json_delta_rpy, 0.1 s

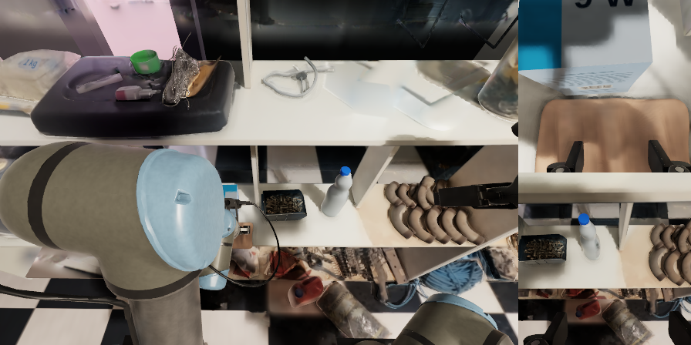R 264 -342 523, 47 -2 -88, 1 -100 2, 88. L 406 107 37, 34 0 -94, 1 -100 0, 58. Camera 58 3 868, 60 1 -80, 1 -100 0

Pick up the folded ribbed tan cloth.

{"left": {"position": {"x": -0.1, "y": 0.0, "z": -1.4}, "grip": 0.64}}
